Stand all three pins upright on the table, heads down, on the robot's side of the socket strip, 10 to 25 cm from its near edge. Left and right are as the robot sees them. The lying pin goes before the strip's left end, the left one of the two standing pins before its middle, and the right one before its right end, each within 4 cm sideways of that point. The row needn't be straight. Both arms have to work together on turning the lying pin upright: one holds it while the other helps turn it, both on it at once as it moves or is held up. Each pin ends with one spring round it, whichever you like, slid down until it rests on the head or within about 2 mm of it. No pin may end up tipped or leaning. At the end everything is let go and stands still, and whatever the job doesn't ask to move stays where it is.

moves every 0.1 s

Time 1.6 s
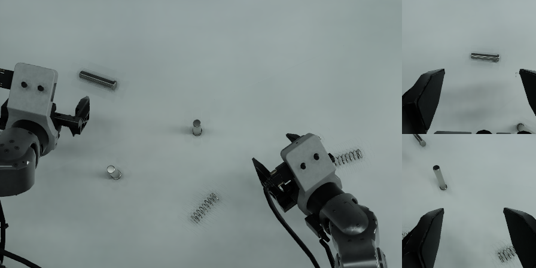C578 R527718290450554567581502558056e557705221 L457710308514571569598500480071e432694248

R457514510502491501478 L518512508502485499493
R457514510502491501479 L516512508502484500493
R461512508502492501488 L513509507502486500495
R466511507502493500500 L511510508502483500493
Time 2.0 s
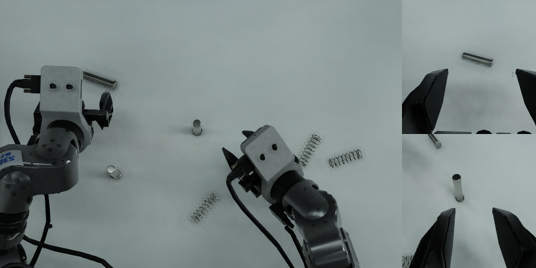C578 R515723293445553564576502565035e553707225 L463716310503571571600499497063e439699250

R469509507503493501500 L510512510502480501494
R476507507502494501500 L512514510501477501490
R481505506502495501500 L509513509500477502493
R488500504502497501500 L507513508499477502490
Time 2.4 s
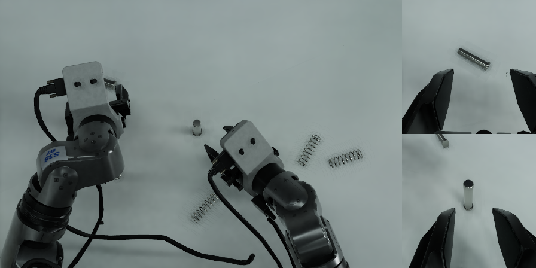C578 R509727296442553561573501568035e551707228 L467722312485572568598499522052e450704252

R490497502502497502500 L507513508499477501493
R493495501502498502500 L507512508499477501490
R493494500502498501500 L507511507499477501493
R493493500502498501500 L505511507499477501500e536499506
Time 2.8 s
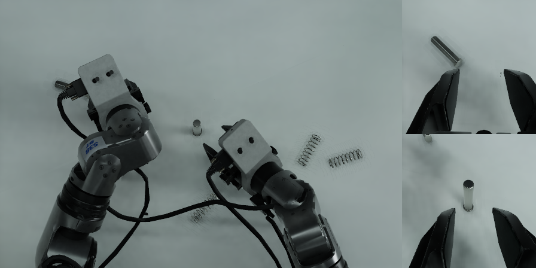C578 R509728296442553562573501568035e551707228 L471728314468575559588500547042e460706254

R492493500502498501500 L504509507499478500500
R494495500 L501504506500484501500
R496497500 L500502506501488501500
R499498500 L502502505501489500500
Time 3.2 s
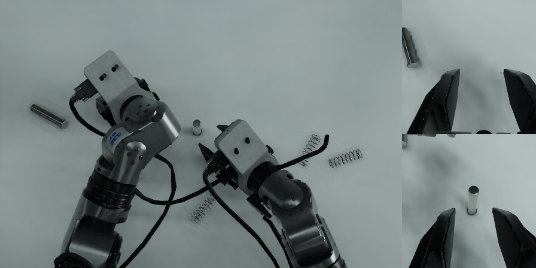C578 R507727296440552561572501569035e550707228 L470732315457576549577502564041e468705255

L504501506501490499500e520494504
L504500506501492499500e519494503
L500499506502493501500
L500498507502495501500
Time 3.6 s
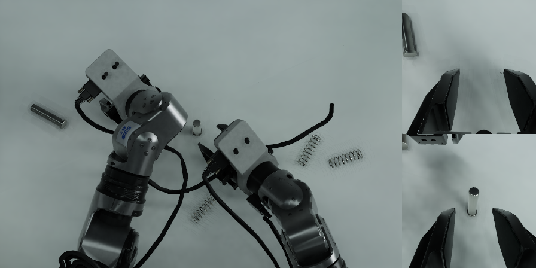C578 R507726296440552561572500570035e550707228 L470734316453578542569503572041e473703256

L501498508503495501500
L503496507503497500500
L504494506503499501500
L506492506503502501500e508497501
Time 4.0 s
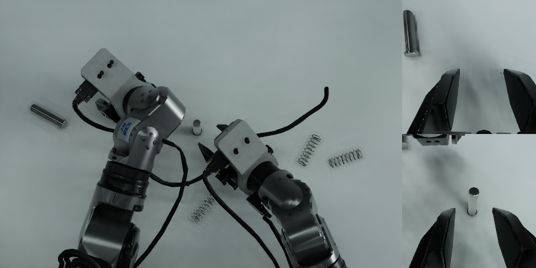C578 R507726296440552561572500570035e550707228 L469736316451578538565503576041e473702257

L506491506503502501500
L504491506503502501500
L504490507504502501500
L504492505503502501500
